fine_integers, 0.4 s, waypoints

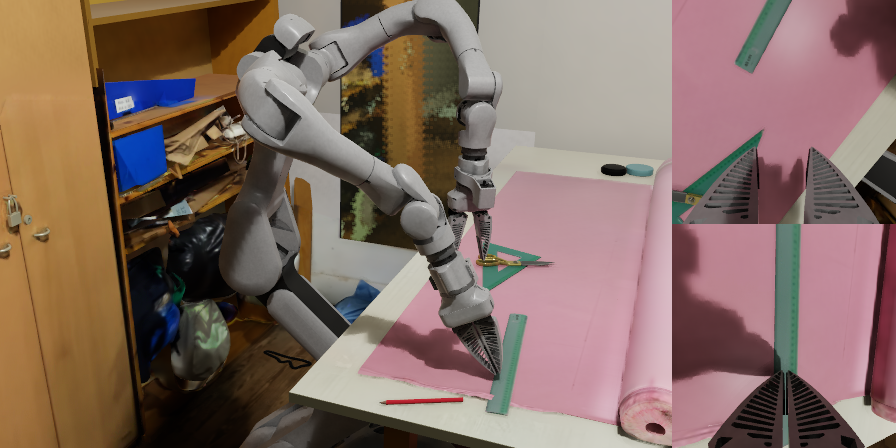R 371 -382 35, 46 0 -89, 89 -5 46, 2. L 281 2 105, 0 0 -100, -90 -44 0, 65. Base. Camera 391 -1767 820, -22 91 -34, 97 24 0
37072,-38156,3475,20047,19169,4863,218,28057,156,10460,-26656,16603,67,6534,0,0,0

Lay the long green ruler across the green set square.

38620,-45986,7020,22251,20834,1493,1719,28037,159,10459,-26660,16602,73,6588,-13,-10,2
